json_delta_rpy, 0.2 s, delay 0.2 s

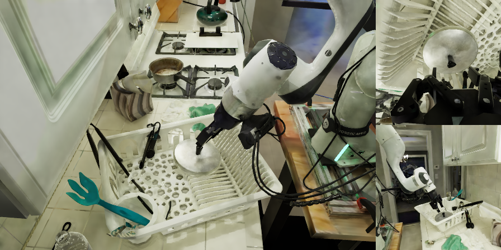R 449 114 129, 40 -16 -90, 61 78 13, 67. Camera 474 644 684, 4 -73 -68, -100 -6 0

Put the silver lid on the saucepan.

{"arm": {"position": {"x": -0.1, "y": 0.1, "z": -0.4}, "rotation": {"roll": 0.1, "pitch": 0.0, "yaw": 0.0}, "grip": 0.78}}
